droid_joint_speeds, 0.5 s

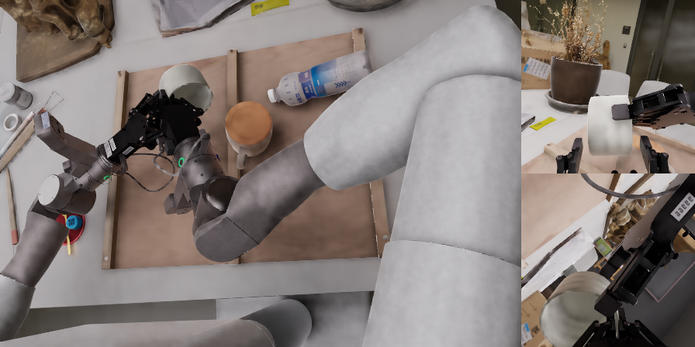R joints 82 21 -126 -116 -72 62 50, 433 62 181, 87 43 -25, -17 72 67, 3. L joints -2 38 28 -88 -50 -16 -47, 426 82 147, 45 -88 15, -89 -41 20, 69. Camera 131 -218 706, 26 22 -94, -6 -97 -25

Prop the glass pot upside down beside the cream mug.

[0.00, 0.00, 0.00, 0.00, 0.00, 0.00, 0.00, 1.00, -0.03, -0.03, 0.02, 0.00, 0.02, 0.02, 0.04, 0.75]
